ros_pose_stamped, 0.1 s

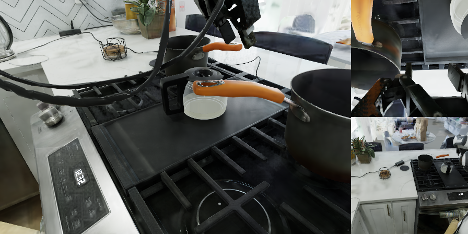R 363 -636 228, 24 -43 -87, 79 61 -8, 51. Camera -58 -641 333, 80 25 -54, 26 -96 -5
pose: {position: {x: 0.3632, y: -0.6362, z: 0.2282}, orientation: {x: 0.415, y: 0.874, z: -0.146, w: 0.208}}
gripper: {position: 0.0506}

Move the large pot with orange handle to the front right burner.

pose: {position: {x: 0.3688, y: -0.6799, z: 0.2257}, orientation: {x: 0.394, y: 0.882, z: -0.148, w: 0.210}}
gripper: {position: 0.0500}
